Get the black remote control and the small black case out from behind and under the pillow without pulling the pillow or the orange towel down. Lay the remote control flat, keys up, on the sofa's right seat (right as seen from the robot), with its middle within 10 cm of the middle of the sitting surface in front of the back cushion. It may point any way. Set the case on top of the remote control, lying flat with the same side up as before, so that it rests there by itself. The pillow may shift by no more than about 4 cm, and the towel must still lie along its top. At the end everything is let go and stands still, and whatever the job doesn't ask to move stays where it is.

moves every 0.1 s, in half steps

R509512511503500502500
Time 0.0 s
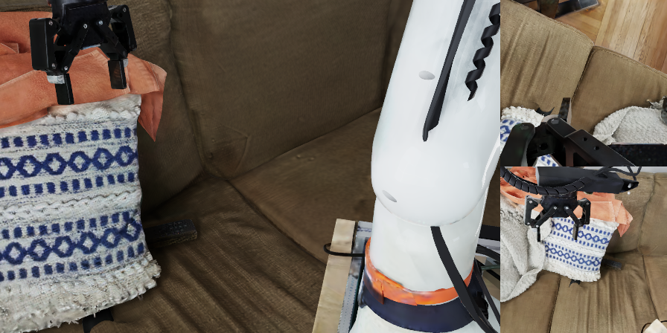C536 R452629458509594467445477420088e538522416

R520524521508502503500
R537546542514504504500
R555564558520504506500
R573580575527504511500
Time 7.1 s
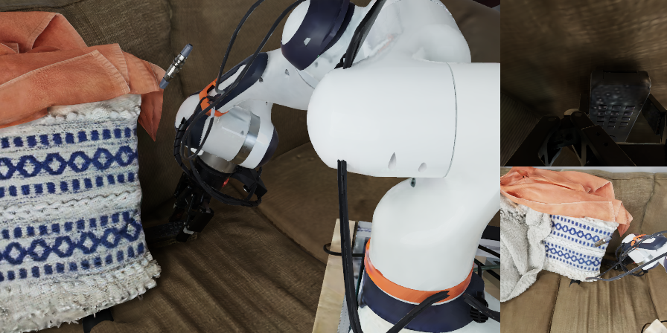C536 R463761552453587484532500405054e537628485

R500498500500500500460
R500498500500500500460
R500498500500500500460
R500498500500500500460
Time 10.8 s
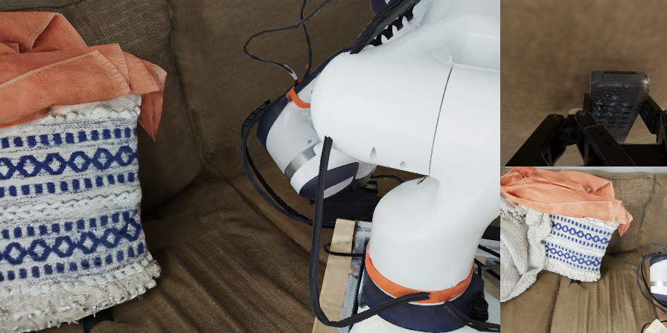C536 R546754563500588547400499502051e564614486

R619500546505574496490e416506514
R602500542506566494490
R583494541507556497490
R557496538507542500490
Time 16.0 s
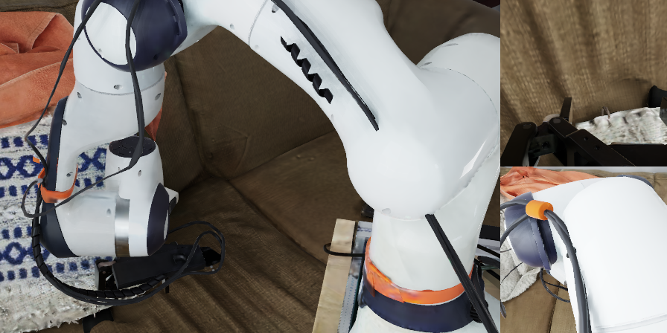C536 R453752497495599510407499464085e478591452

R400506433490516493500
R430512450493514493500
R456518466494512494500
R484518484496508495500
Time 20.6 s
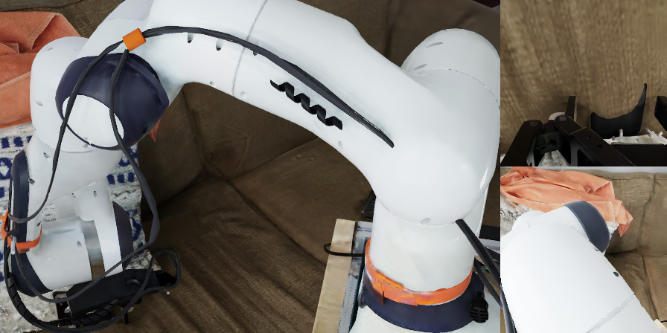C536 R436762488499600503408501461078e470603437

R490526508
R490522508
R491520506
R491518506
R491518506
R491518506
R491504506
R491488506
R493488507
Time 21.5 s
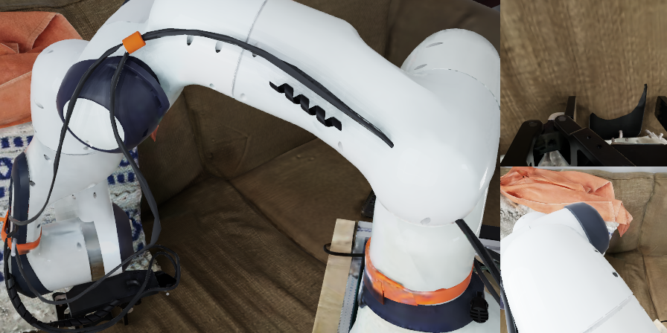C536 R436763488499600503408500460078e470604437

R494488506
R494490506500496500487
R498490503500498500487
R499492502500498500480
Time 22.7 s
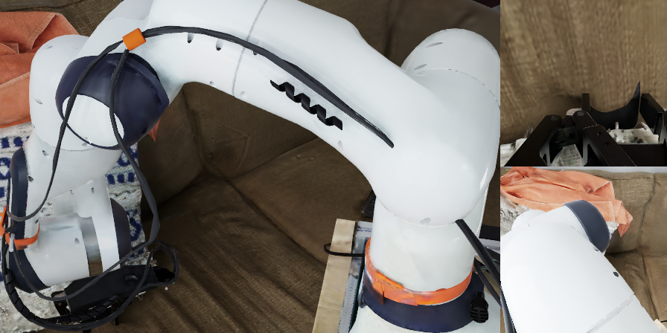C536 R435761488499600503409500458053e470603437

R505490489
R513488470
R522486452
R532476430
R543468414
R570450414500502500490
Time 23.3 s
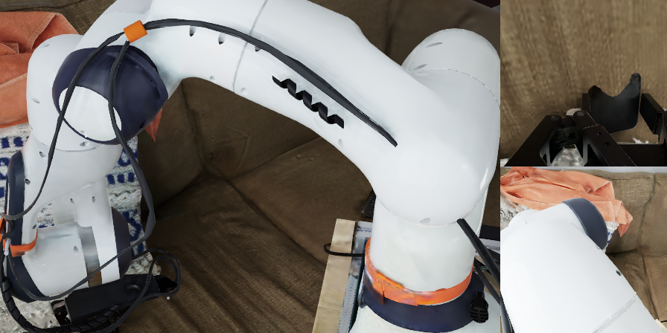C536 R435761483498600503409499458053e470601436

R594434428503500499490
R617434491509500501490
R631438552509498504490
R640448596511498505490
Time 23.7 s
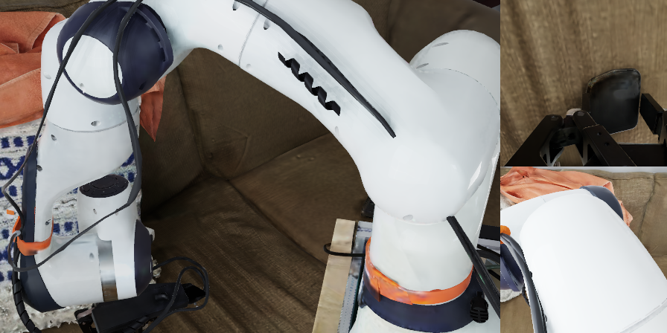C536 R449757478497600507410501456053e474594444

R645456618510498507490
R641460621512496508490
R633464613512494508490
R626466606514494507490
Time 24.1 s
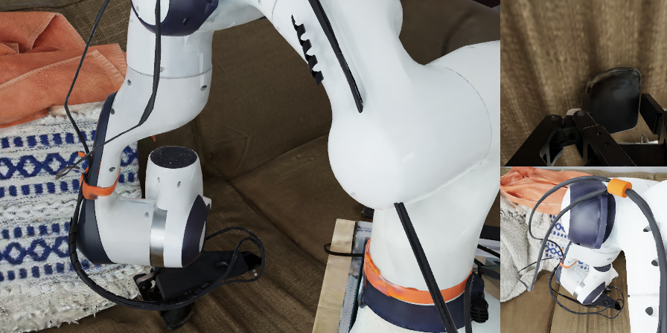C536 R470755497494599511411500455053e493593468

R620468602514494507490
R615472601516498506490
R611476603516500506490
R607480610516506506490
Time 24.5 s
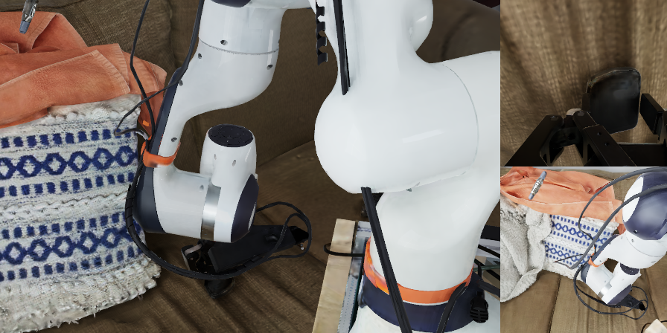C536 R488753514491598516411500455053e512592481

R602482614516510506490
R595486624516516506490e582506528
R588488634517522504490e565512522
R584494640515530503490
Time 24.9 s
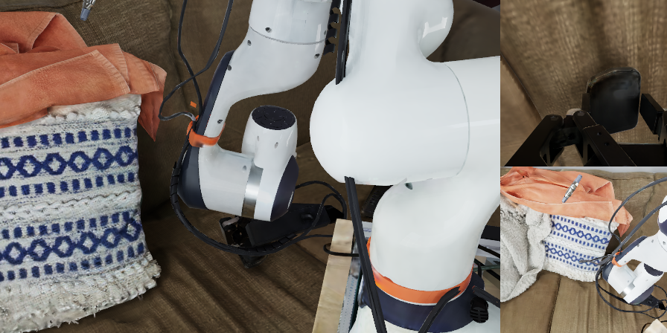C536 R503751532491597524408501462053e525593486

R577500640512534503490
R572502644511538505490
R574504648511542505490
R581504645511546505490
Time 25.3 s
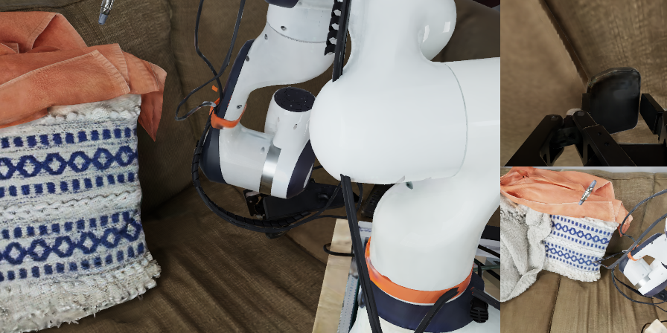C536 R515751552494595530403501477053e528597487

R585506646509548504490
R598508633505550503490
R608508626499552504490
R621508603492554504490
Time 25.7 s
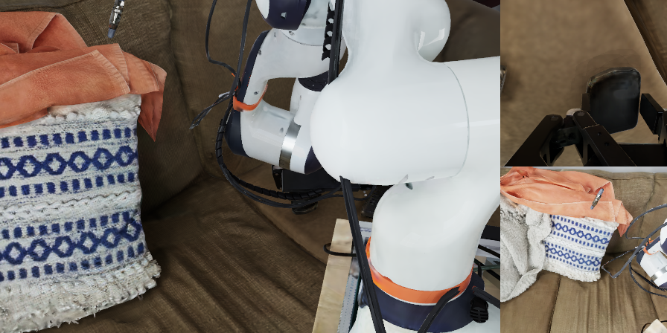C536 R530751570499595530400499500053e529603487

R634508587485556504490
R646508562479556506490
R653508545474558507490
R644508529473554508490
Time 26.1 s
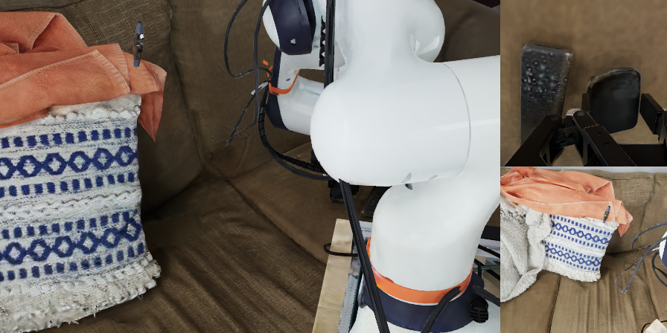C536 R552751577503599516403499526053e532608488

R636508524474550509490
R611508521481542507490
R590510520485534504490
R555510518492522502490
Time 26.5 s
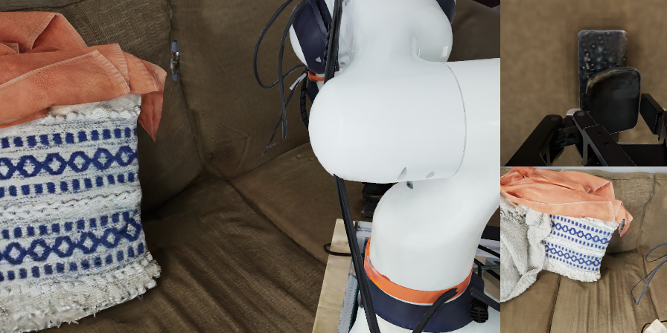C536 R568751578501600504410499543053e540614488

R529510514496514499490
R514508512499510497490
R511504509499508497490
R514500507499506497490
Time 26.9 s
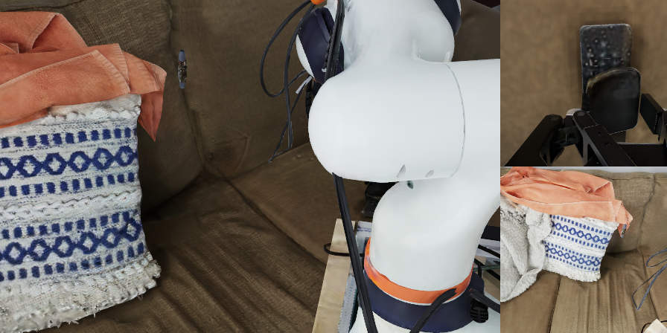C536 R569753579500600503411499545053e542617488

R516496506499506497490
R516496506
R513498502
R509500501
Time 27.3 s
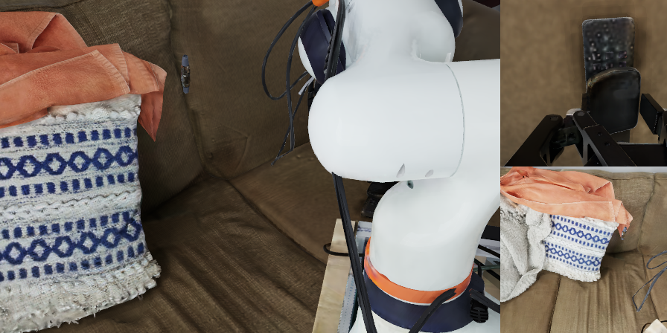C536 R570752580501600503412500547053e543618488

hold
hold
hold
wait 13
R498506499
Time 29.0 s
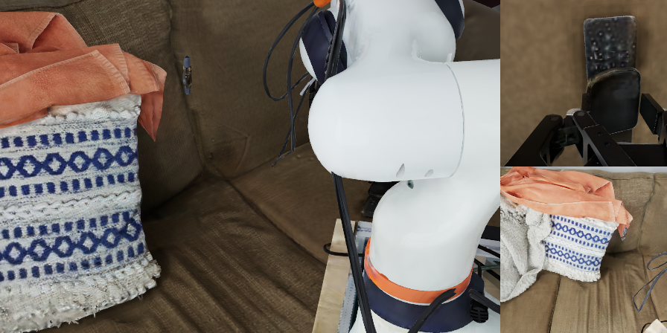C536 R571753580501600503412500548053e543618488

R498512499
R498518499
R500522500
R501522503
R502522504
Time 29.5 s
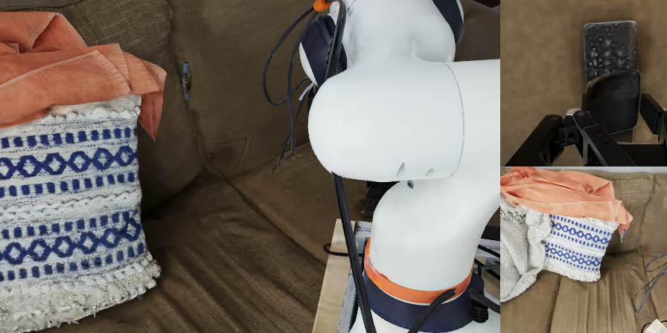C536 R570755579501600502412500547053e543620487

R504516505
R506512506
R508506506
R508504506
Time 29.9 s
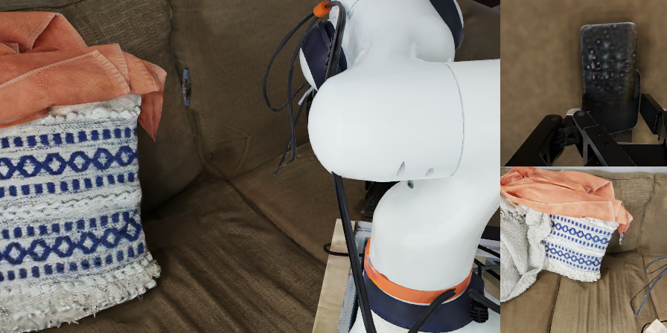C536 R569757580502600502412500547053e544622487

R509502504
R509504504
R508504503
R506502502
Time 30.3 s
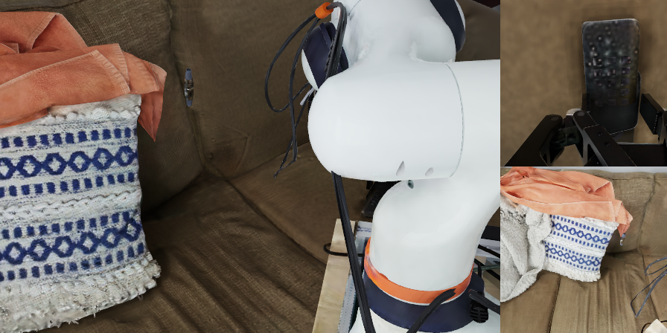C536 R570757580501600503412500548053e544623487

R504502501
hold
R500502500500500500522
R498500499500500500522
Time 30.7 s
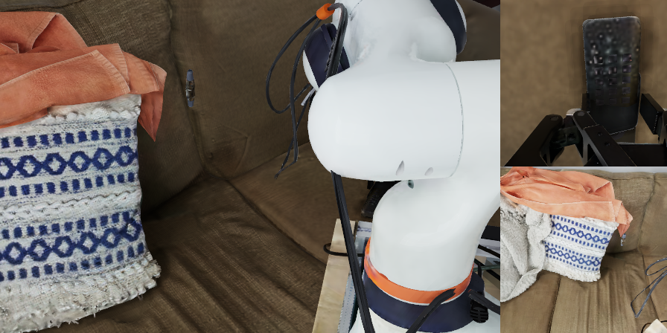C536 R570757580501600503412500548053e545623487

R498500499500500500522
R498498499500500500515
R499482502501500498506
R499468502
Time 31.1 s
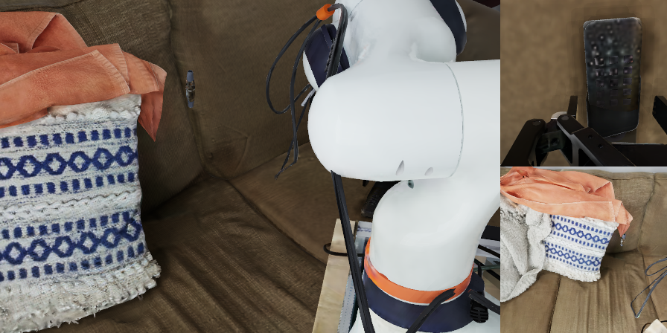C536 R570757580501600503412500548075e545623487

R496452502509504494500
R493440503518508488500
R488438497526512483500
R478442486527514482500e434400509
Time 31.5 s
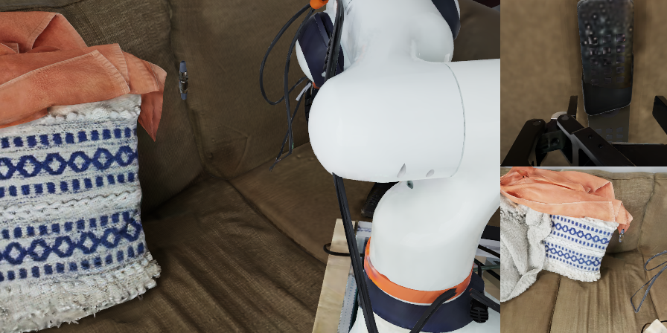C536 R571752584507599512413500550075e541618488

R477452477524514485500e439412505
R481458471518512488500
R490464469510508492500
R495470472505506496500
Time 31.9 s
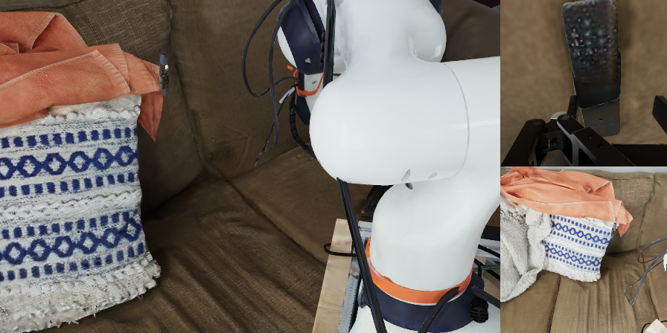C536 R568749584513597520416500554075e536613488

R498472474
R497474479
R496478481
R495478482
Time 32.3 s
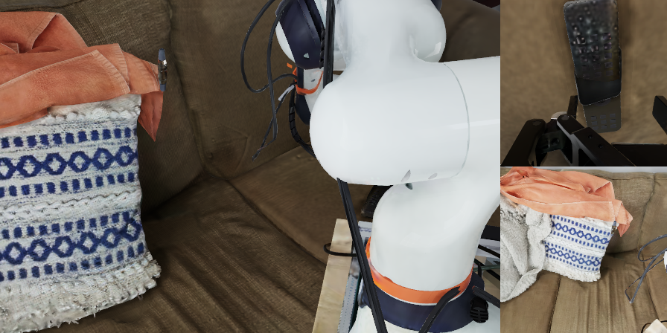C536 R569748584514597521416500554075e535611488

R496486478
R498496470
R506508466
R511514469
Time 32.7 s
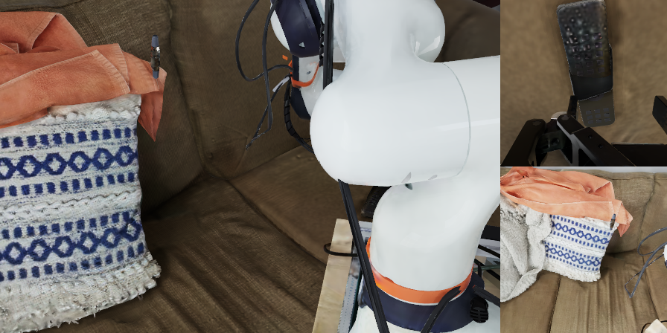C536 R567744583514597522417499556075e533607488

R512516479
R508510491
R503504502
R500502507
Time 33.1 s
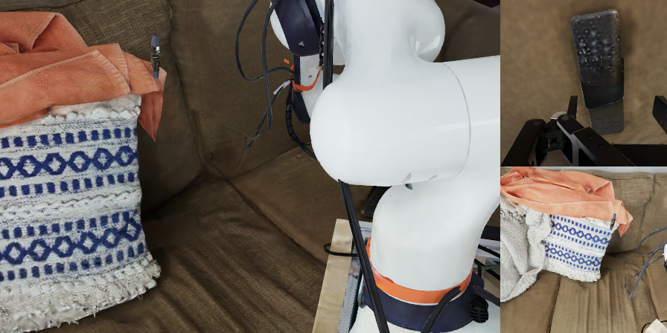C536 R568746580514597521417501556075e533607488

R499500509
R499500509
R499500509
R499500509
R500502507
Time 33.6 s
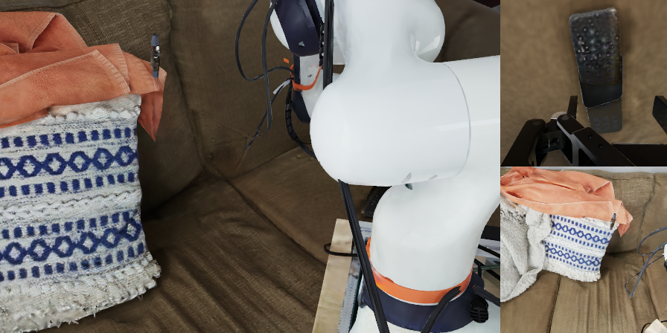C536 R568745580514597521417500555075e533607488

R501504506
R502504501
R502506501
R503506499
R503506499
R503506499
R502504501
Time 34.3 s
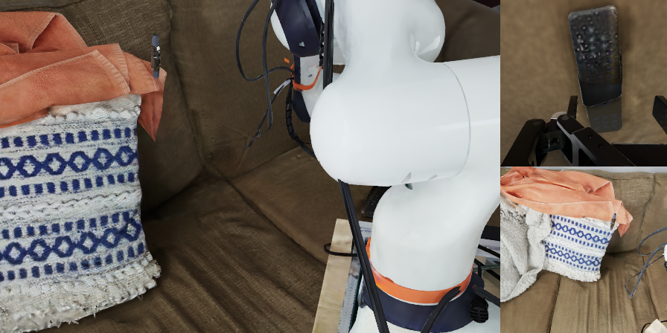C536 R568745581514597521417500555075e534607488

hold
hold
hold
hold
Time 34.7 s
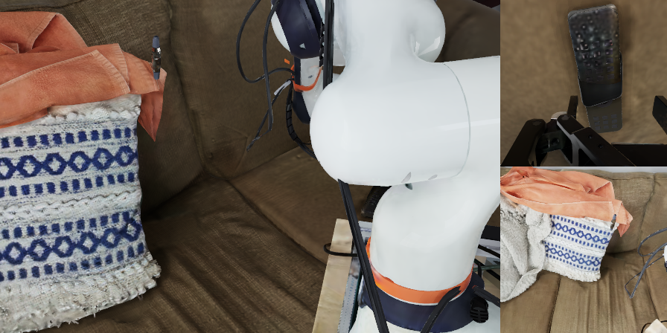C536 R568746581514597521417500555075e534608488

hold
hold
hold
hold
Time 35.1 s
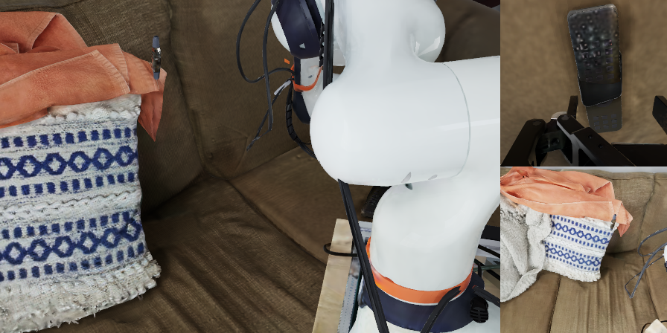C536 R568746581514597521417500555075e534608488

hold
hold
hold
hold
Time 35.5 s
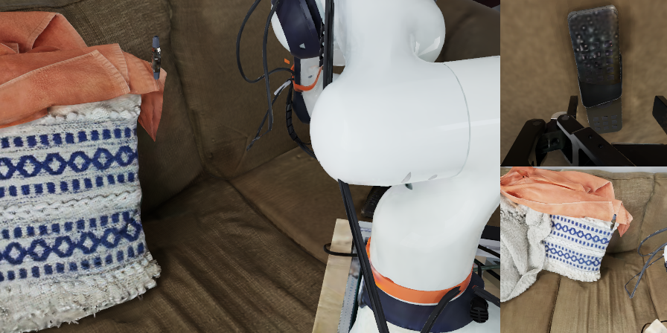C536 R568746581514597521417500555075e534608488

hold
hold
hold
hold
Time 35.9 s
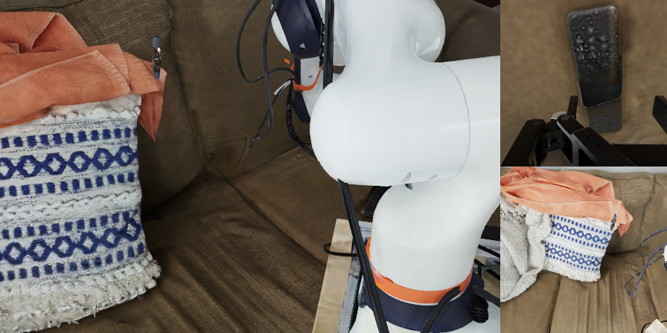C536 R568746581514597521417500555075e534608488

done
